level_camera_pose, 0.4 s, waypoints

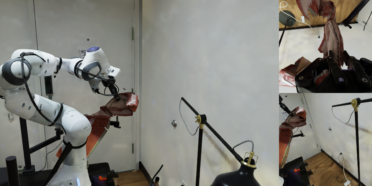R -132 447 1537, 29 86 42, -34 -31 89, 30. Camera 850, 0 26 96, 100 0 0
R467612634529586542466469589030

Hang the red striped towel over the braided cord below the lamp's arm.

R484607642531585542468468589000
